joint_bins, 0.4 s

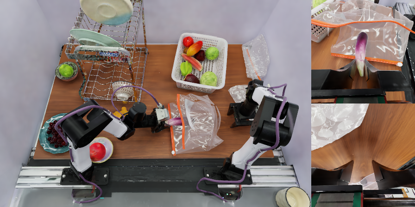R joints -20 99 56 -48 2 68, 262 -371 19, -2 -3 -100, -100 -4 2, 64. L joints -46 106 33 52 29 14, 236 -54 45, 21 -92 -32, -98 -20 -4, 26. Camera -171 13 954, 49 -1 -87, 0 -100 1

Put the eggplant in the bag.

135 125 125 127 128 135 190 123 134 138 125 123 126 0
